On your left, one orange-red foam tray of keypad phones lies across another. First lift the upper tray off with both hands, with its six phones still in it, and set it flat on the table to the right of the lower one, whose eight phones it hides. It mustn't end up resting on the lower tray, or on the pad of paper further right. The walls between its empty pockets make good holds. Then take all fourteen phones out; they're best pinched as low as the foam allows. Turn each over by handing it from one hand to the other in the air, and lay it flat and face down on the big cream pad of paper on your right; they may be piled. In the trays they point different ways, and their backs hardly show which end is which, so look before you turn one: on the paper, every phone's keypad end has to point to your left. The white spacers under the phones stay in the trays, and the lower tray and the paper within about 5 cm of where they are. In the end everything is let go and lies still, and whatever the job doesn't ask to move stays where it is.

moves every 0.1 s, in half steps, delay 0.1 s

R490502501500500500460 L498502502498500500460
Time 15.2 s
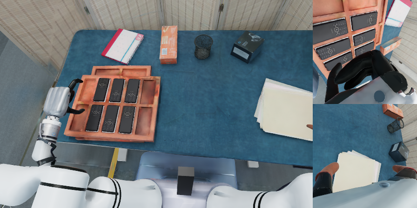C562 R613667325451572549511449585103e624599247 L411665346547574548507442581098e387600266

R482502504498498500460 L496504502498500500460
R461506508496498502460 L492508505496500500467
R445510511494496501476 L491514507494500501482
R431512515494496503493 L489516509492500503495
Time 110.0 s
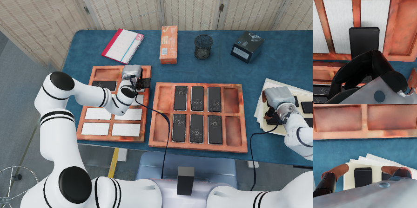C562 R588700341478598496511506599065e610596289 L462702381528596494504505600054e427604316

R435480510499504534500 L554468477493496467490
R435478510499504534500 L554468477493496469490
R436480508497504532500 L556468476493496467490
R435480510499504532500 L554470475493496467490
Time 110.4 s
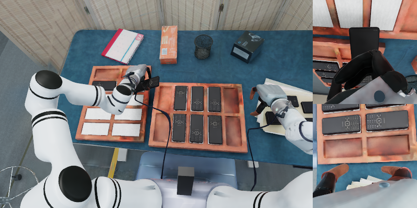C562 R574695344455589497512510599065e611594287 L474696375551585490503510599054e422602315

R435482510499506534500 L554470475493498467490
R435482508497504534500 L556470476493498467490
R435482508497504534500 L554470477493496469490
R435482510499504534500 L556470474493496469490
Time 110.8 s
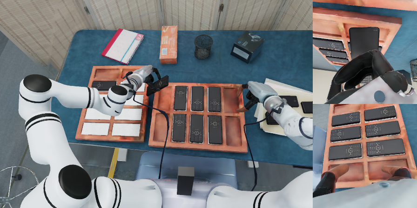C562 R561691346434575498514514598065e612596285 L485690370570570487503515599054e417603312

R435482510499504534500 L556470474493498467490
R435482510499504534500 L558470472493498467490
R435482510499504534500 L558470474493498467490
R435484508499504534500 L560470474493498467490
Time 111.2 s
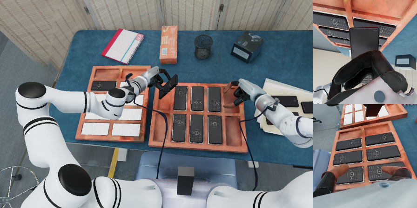C562 R547688348417555501513518597066e613602284 L497684364585550486505519598054e414607309

R435484508499504534500 L556470474493496467490
R435484508499506534500 L558470472493496467490
R460490506500504520500 L534482483496500480490
R466492505498502518500 L531486485496500480490
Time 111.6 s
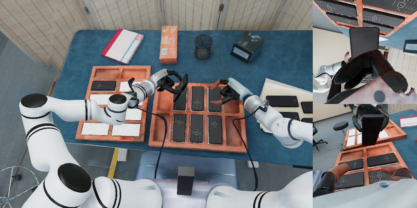C562 R535685350407536503512522597066e613611282 L508679359594531485508523597054e412615305

R463490508498504524500 L533482489494496477490
R462492504500502520500 L531486487494498480490
R470496503500502518500 L527486489496498482490
R474494505500502518500 L523488492496498482490
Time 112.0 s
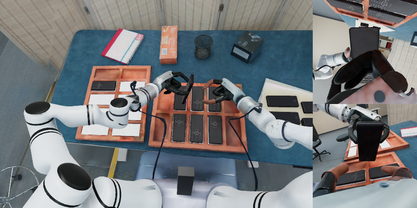C562 R529683351403522506511524597066e612618280 L514676357598516487509526596054e412621303

R476498502499502514500 L521490492498500484490
R482498502501502510500 L514492497499498490490
R486498501501500506500 L514496497499498494490
R486498501498500504500e493502511 L514496497
